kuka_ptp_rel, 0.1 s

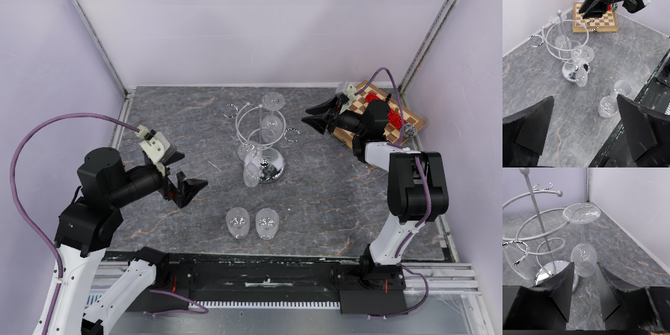R joints 1 104 56 54 -65 5, 433 -137 224, 40 92 6, 92 -40 1, 33. L joints -18 39 66 -45 30 10, 173 165 354, 62 -74 -26, -76 -65 -1, 89. Camera -167 9 952, 50 3 -87, 1 -100 -3

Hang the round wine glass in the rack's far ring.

R: PTP_REL {A1 -0.04, A2 -0.03, A3 -0.07, A4 0.09, A5 0.01, A6 -0.04}
R: GRIP(33.7)
L: GRIP(89.4)
